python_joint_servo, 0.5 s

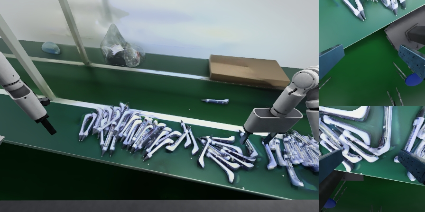R joints -50 58 78 -101 47 132 22, 398 -412 135, -3 1 -100, 2 -100 -1, 94. L joints -142 -65 123 -106 -64 131 -16, 411 430 237, -6 -3 -100, -63 -78 6, 94. Torso joints 170. Base. Camera 59 -1 709, 69 -1 -72, 0 -100 1
right.servo_j([-0.869, 1.006, 1.355, -1.758, 0.822, 2.306, 0.379])
right.gripper.move(0.094)
left.servo_j([-2.481, -1.130, 2.149, -1.858, -1.117, 2.294, -0.278])
left.gripper.move(0.094)
torso.move(0.170)
base.move(0.000, 0.000, 0.000)

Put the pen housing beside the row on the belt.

base.move(0.024, 0.002, 0.026)
